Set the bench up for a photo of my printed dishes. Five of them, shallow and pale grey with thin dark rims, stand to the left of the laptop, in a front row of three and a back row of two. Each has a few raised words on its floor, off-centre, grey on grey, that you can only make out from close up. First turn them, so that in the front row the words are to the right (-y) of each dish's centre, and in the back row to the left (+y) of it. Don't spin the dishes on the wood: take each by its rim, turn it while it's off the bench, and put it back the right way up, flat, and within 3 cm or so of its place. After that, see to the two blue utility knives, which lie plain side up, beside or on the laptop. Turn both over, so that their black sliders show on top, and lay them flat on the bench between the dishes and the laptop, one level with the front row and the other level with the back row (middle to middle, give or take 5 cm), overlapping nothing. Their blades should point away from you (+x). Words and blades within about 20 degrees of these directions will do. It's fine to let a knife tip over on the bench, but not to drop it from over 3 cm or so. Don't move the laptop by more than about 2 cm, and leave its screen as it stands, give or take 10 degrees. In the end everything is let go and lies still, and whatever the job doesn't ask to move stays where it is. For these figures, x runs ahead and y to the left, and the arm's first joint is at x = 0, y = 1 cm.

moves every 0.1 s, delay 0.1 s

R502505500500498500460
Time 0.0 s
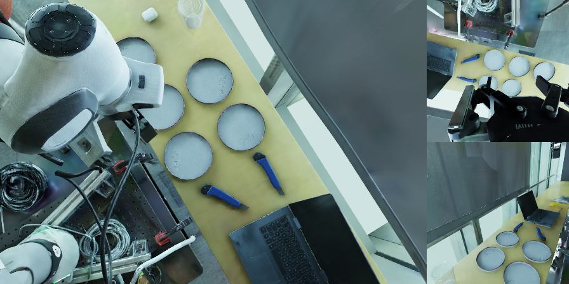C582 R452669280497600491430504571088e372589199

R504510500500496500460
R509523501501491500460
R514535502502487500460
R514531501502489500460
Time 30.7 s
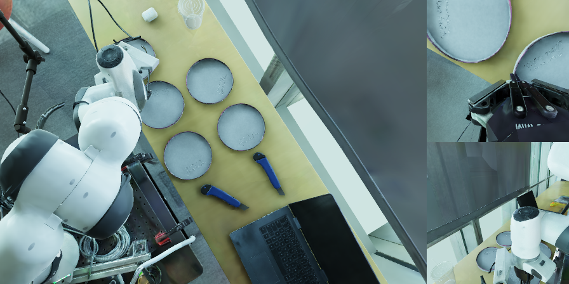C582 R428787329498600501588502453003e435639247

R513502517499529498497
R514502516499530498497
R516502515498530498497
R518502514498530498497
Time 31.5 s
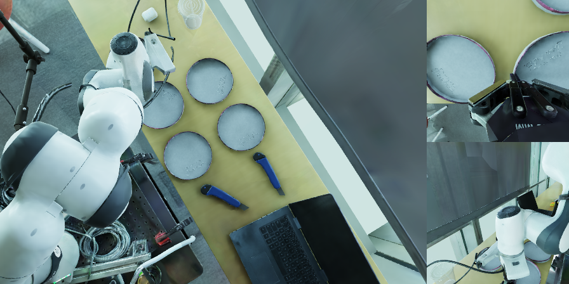C582 R436787337498600501548502412003e433643251

R521501508498530498497
R522501507498530498497
R522501505499529497497
R522501504499529497497
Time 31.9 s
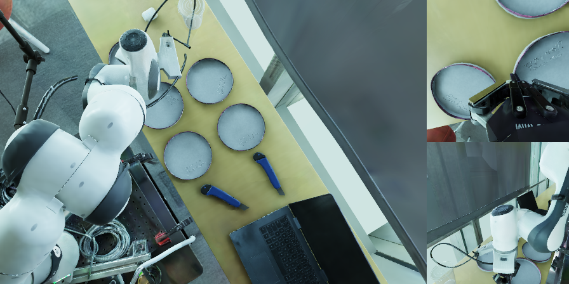C582 R443787339498600501517501401003e433644252

R522501502499530498497
R522501502499530498497
R522500500499530498497
R522500499499530498497
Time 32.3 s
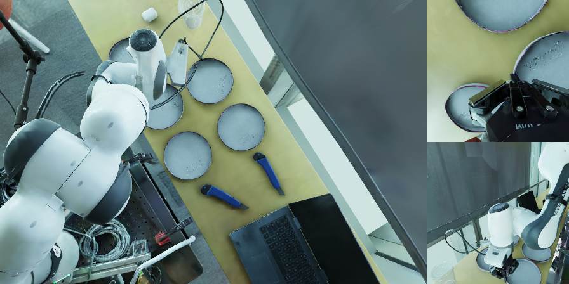C582 R449788339498600501488500401003e433645252

R521500497499530498497
R521500496499530497497
R521500495499530497497
R520499494499530497497
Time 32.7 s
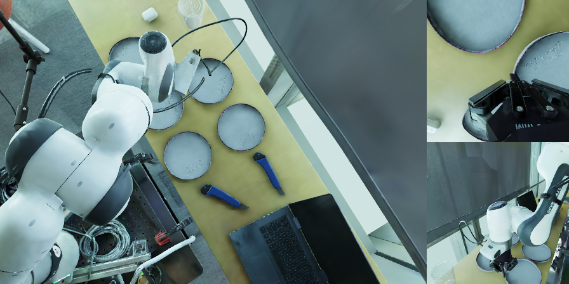C582 R454788337497600500463499407003e433645252

R520498493500530497497
R520497492500530497497
R519496490500530497497
R518494488500530497497
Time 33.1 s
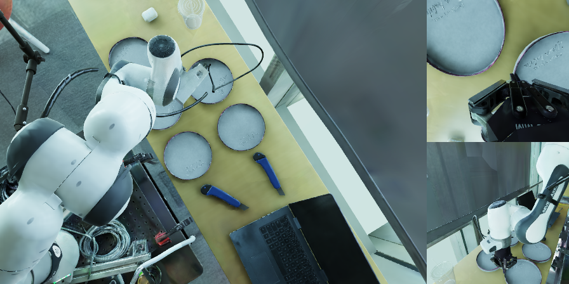C582 R460790334497600499435497424003e433645252

R517493487500530497497
R515492485500530496497
R513491482500530496497
R510490480499530496497
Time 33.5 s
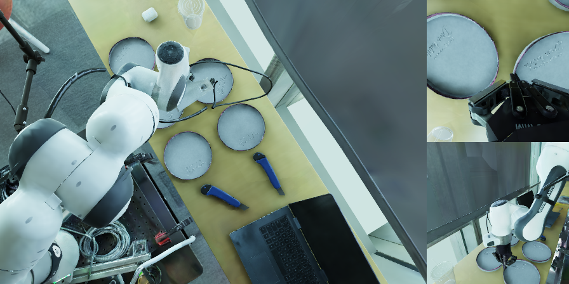C582 R465791331497600500416497446003e433645252

R508489477499530497497
R507488476499530497497
R506487475500530497497
R505487474500530497497
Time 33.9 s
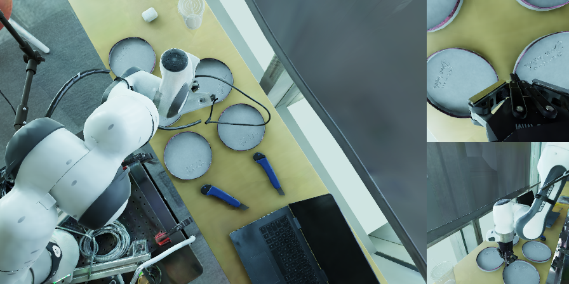C582 R467791326497600500405497470003e433643252

R502488475499528497497
R501489477499525497497
R499493482499520497497
R499496486500514497497
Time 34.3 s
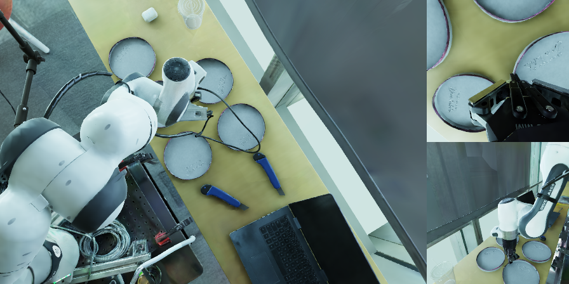C582 R468791321497600500400497495003e432641251

R499496489500510497497
R500497492500506497497
R500499494500504497497
R501500496500503497497
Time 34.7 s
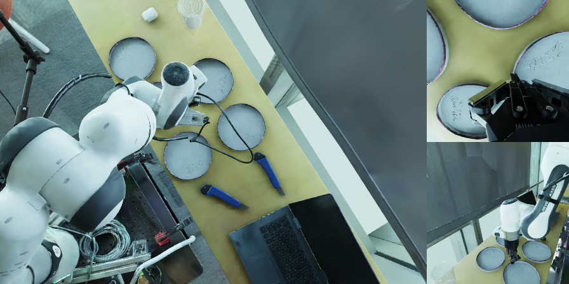C582 R468793318497600500400497503003e431641252

R501500497500503497497
R501502497500503497497
R501503498500503497497
R501502498500503497497
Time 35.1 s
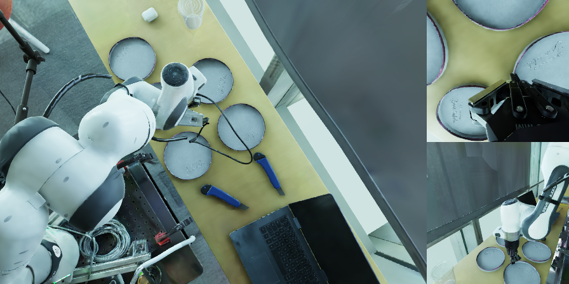C582 R467793318497600499400497504003e431641252

R502501499501502497497
R503500499501502497497
R503499499501502497497
R503498499500502498497
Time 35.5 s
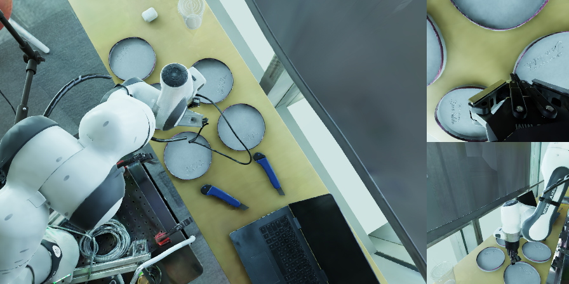C582 R467794318498600500400498504003e431641252

R501498498
R500498499
R500498499
R500498499
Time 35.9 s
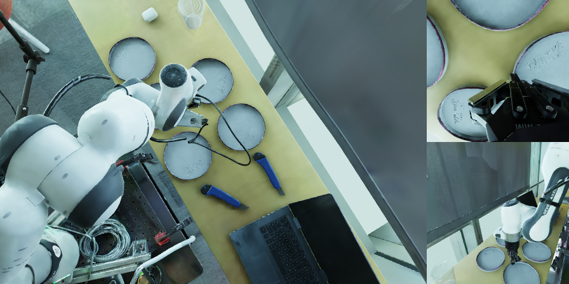C582 R468794318499600500400499506003e430641253

R500497498
R500497498
R500497498
R500497499
R500497499
R500498499
hold
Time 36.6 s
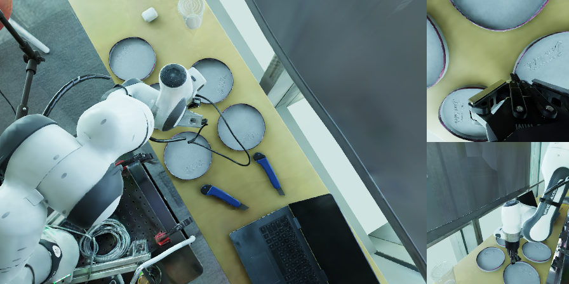C582 R468794318499600500400499506003e430641253

hold
hold
hold
hold
R500500500500500500523
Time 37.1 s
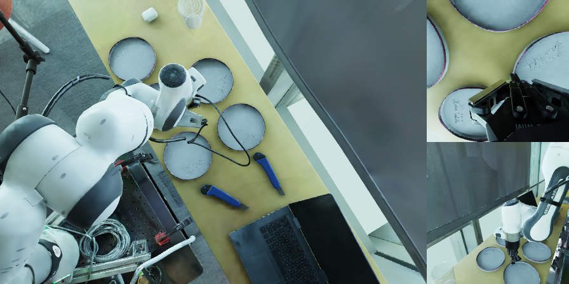C582 R468793318499600500400499506003e430641253

R500499500500500500523
R500494500500500500521
R499490501500500500512
R494481507500502500500
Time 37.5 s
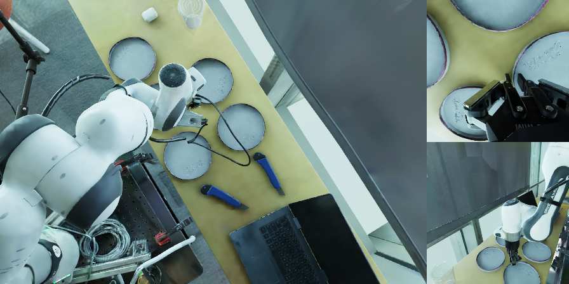C582 R468792318500600500400500506026e429639253

R488474513500504500500
R478474523499506500500
R470476530499508501500
R468482531498508502500
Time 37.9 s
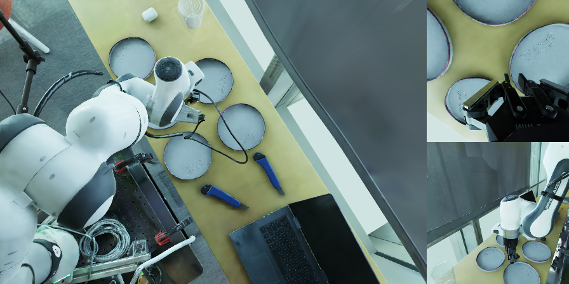C582 R465785324502600501401501510026e426636253

R467489533498509502500
R469495535499510502500
R471498538499511502500
R481501528499509502500
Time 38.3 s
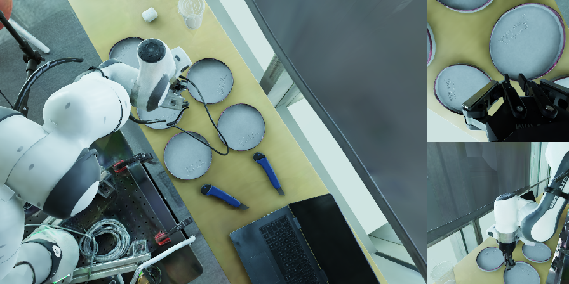C582 R455781333501600501402501519026e421634257

R482506530498509501500
R482510532498509501500
R480513536498510501500
R482515532499508501500
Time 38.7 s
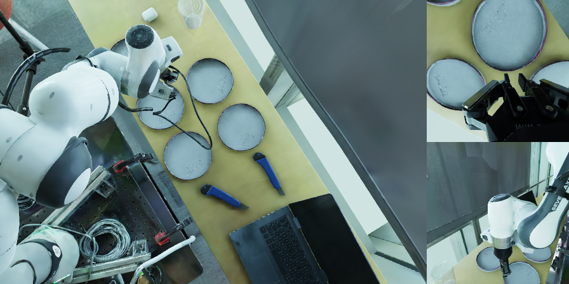C582 R449780340501600501403501526026e417635260

R484517529499507501500
R488517525499506501500
R490516523499506502500
R492515521499505502500
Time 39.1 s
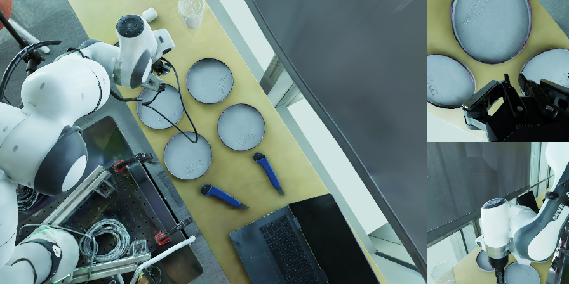C582 R443781348501600501405501532026e413638264

R493515518498505502500
R494514516498504501500
R495513513498503501500
R495513512499503501500
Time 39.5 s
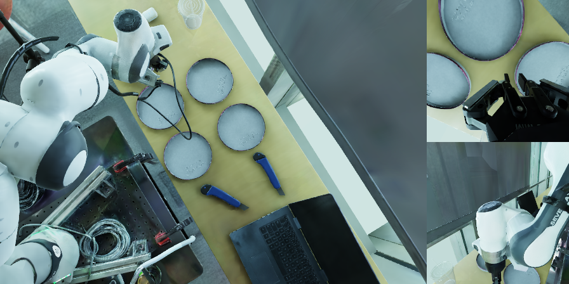C582 R441782351501600501406501535026e412641265

R495513512499503501500
R495513512499503501500
R495513512499503501500
R496513510498502502500
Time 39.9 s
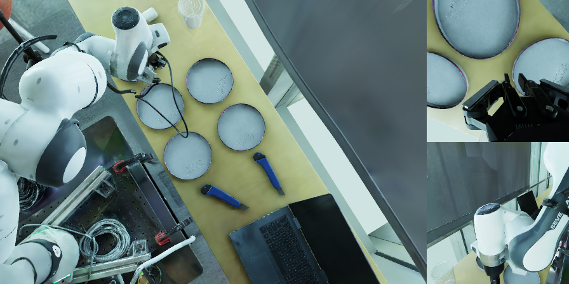C582 R440783353501600501407501536026e411642266

R497512508498502502500
R498511507
R499511506
R498511505
